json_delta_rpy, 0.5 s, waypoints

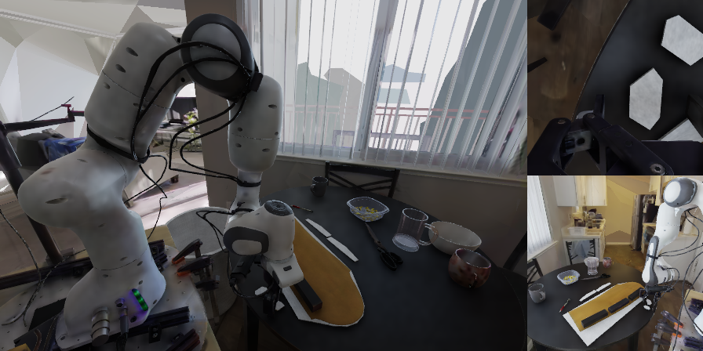R 338 -158 11, 0 0 -100, 82 58 0, 77. Camera 57 -507 627, 52 76 -39, 83 -56 0

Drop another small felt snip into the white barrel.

{"arm": {"position": {"x": -0.8, "y": 0.6, "z": 2.1}, "rotation": {"roll": 0.0, "pitch": 0.1, "yaw": 0.0}}}
